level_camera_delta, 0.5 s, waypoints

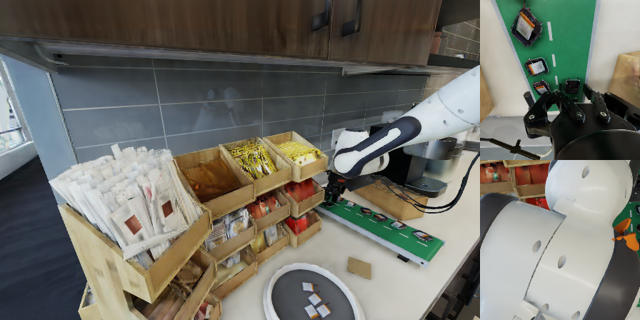R 381 470 758, -9 98 18, -90 0 -44, 56. Camera 528, -1 32 95, 100 4 0

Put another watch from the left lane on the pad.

R498506503500500500501
